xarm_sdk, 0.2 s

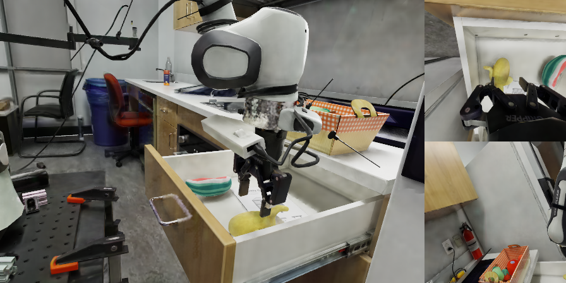R 476 -90 -78, 2 10 -100, -10 99 9, 70. Camera 214 -472 177, 38 88 -28, 92 -38 6
arm.set_servo_cartesian([476.0, -89.6, -77.6, 174.7, 1.8, -174.3])
arm.set_gripper_position(674)

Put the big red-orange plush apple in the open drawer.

arm.set_servo_cartesian([483.0, -88.9, -25.0, 174.8, 1.9, -173.7])
arm.set_gripper_position(667)
